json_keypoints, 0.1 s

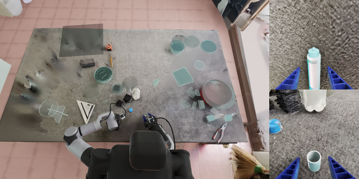R 358 -74 23, 82 44 -38, 48 -88 0, 48. L 256 202 19, 2 -2 -100, -77 -64 0, 48. Camera 77 31 1325, 38 0 -93, 1 -100 0
{"right": {"points": [260.0, -127.4, 67.8, 341.5, -44.3, 22.8, 374.1, -104.5, 22.7]}, "left": {"points": [253.4, 204.8, 138.9, 229.6, 180.4, 18.9, 281.9, 223.9, 19.0]}}

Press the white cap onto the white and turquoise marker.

{"right": {"points": [264.0, -125.5, 65.9, 345.7, -42.8, 20.9, 377.9, -102.4, 20.8]}, "left": {"points": [252.6, 204.8, 134.1, 228.5, 180.5, 14.1, 280.7, 223.8, 14.1]}}
